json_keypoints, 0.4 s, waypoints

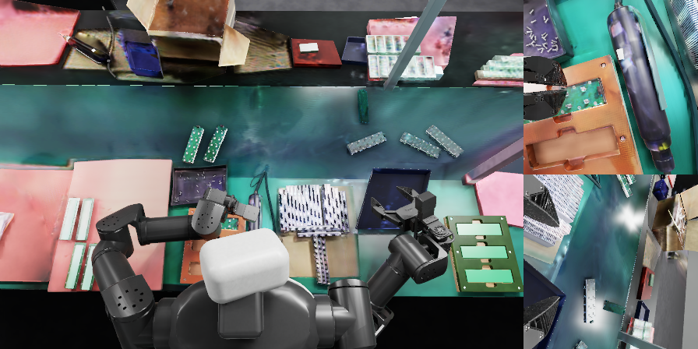R 381 -446 237, 77 31 -56, 37 -93 -1, 92. L 344 102 82, 2 3 -100, -95 32 0, 4. Camera 38 -44 1337, 35 0 -94, -2 -100 -1
{"right": {"points": [289.1, -483.2, 304.8, 360.2, -393.5, 238.0, 401.8, -497.9, 236.6]}, "left": {"points": [342.3, 97.7, 202.4, 333.2, 105.7, 82.4, 355.4, 98.0, 82.5]}}

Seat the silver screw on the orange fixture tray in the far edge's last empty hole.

{"left": {"points": [341.9, 89.4, 187.5, 335.3, 101.0, 67.8, 354.1, 94.4, 67.8]}}
